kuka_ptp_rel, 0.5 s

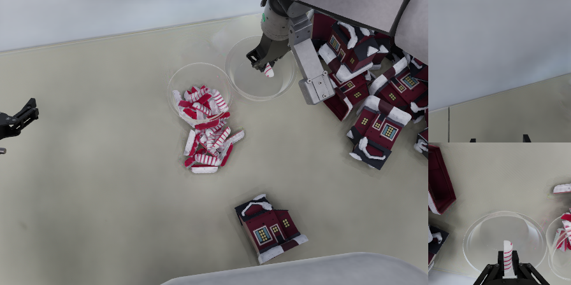R joints 86 26 -108 -65 -38 -57 43, 514 -136 93, 9 3 -100, -28 96 0, 11. L joints 8 19 -21 -118 2 53 -42, 467 318 186, 80 -23 -56, -28 -96 -1, 70. Camera 112 36 855, 32 -6 -94, -17 -98 0

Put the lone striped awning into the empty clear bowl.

R: PTP_REL {A1 -4.23, A2 -3.78, A3 -1.70, A4 6.94, A5 -6.75, A6 2.29, A7 -7.26}
R: GRIP(4.0)
